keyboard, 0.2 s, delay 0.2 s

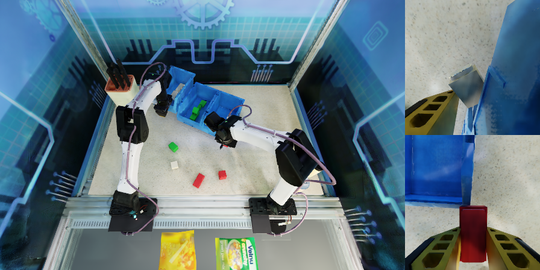R 118 757 408, 17 92 36, 91 -1 -41, 31. L -204 776 602, -4 99 10, 27 -9 96, 42. Camera 847, 0 87 50, 100 0 0

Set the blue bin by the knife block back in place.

R> x31 L> x17
